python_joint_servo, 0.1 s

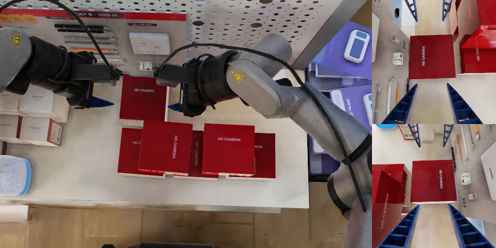R joints -67 -38 55 -76 90 -62 45, 436 29 131, 1 57 -82, 100 -3 0, 51. L joints -66 60 -66 -68 -59 -66 -8, 439 179 130, -2 -57 -82, -100 3 0, 51. Camera 198 -8 994, 19 1 -98, 4 -100 0
right.servo_j([-1.161, -0.658, 0.960, -1.330, 1.575, -1.089, 0.779])
right.gripper.move(0.051)
left.servo_j([-1.160, 1.053, -1.152, -1.195, -1.029, -1.148, -0.143])
left.gripper.move(0.051)

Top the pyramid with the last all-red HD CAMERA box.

right.servo_j([-1.153, -0.652, 0.963, -1.319, 1.576, -1.081, 0.770])
right.gripper.move(0.050)
left.servo_j([-1.154, 1.042, -1.152, -1.180, -1.032, -1.145, -0.133])
left.gripper.move(0.050)
